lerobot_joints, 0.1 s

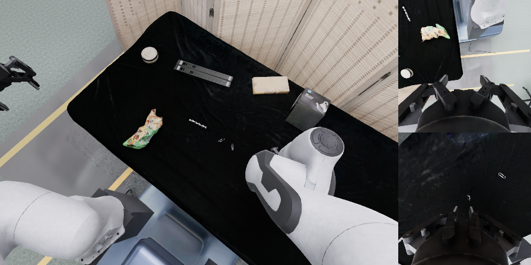R joints 2 12 10 -139 -5 151 5, 478 -144 74, 0 0 -100, -55 -83 0, 30. L joints 19 -49 36 -149 27 104 90, 157 553 314, 0 0 -100, -99 14 0, 85. Camera 207 -15 821, 29 21 -93, 60 -80 0
{"right_j1.pos": 2.1, "right_j2.pos": 12.3, "right_j3.pos": 9.8, "right_j4.pos": -139.4, "right_j5.pos": -4.9, "right_j6.pos": 151.4, "right_j7.pos": 4.6, "right_grip.pos": 35, "left_j1.pos": 18.8, "left_j2.pos": -49.0, "left_j3.pos": 36.4, "left_j4.pos": -149.0, "left_j5.pos": 27.3, "left_j6.pos": 104.2, "left_j7.pos": 90.3, "left_grip.pos": 100}

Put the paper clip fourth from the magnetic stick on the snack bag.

{"right_j1.pos": 0.6, "right_j2.pos": 14.0, "right_j3.pos": 9.4, "right_j4.pos": -139.2, "right_j5.pos": -5.4, "right_j6.pos": 152.8, "right_j7.pos": -0.2, "right_grip.pos": 35, "left_j1.pos": 18.8, "left_j2.pos": -49.0, "left_j3.pos": 36.4, "left_j4.pos": -149.0, "left_j5.pos": 27.3, "left_j6.pos": 104.2, "left_j7.pos": 90.3, "left_grip.pos": 100}
